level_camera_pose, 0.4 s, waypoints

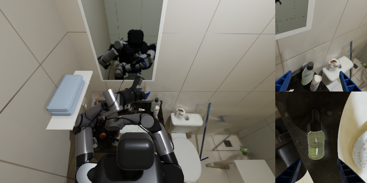R -164 1028 351, -2 99 -11, 32 11 94, 55. L 59 624 539, 63 41 66, 76 -17 -62, 69. Camera 1114, 1 76 65, 100 -1 0
R459757338498599489532511594055 L515656385563541566576483438069

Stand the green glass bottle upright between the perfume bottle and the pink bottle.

R456758338497599490532510594055 L515656385563540566576483438070
